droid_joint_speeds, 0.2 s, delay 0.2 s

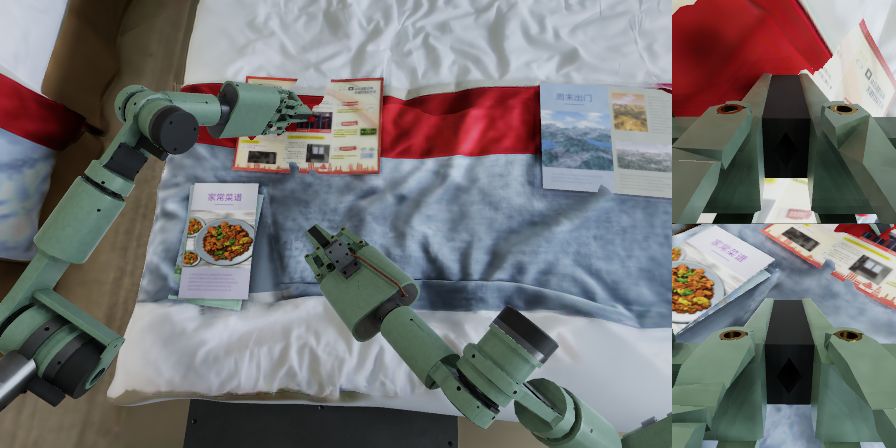R joints 128 -87 -119 -107 19 75 17, 461 4 106, 60 54 -58, 67 -75 0, 0. L joints 32 102 -82 -45 -26 58 -67, 728 66 18, 44 -52 -74, 47 -56 68, 0. Camera 302 -70 734, 27 7 -96, 7 -100 -6

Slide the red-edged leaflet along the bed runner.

[0.00, 0.00, 0.00, 0.00, 0.00, 0.00, 0.00, 1.00, 0.11, -0.10, 0.14, -0.16, -0.01, -0.02, -0.23, 1.00]
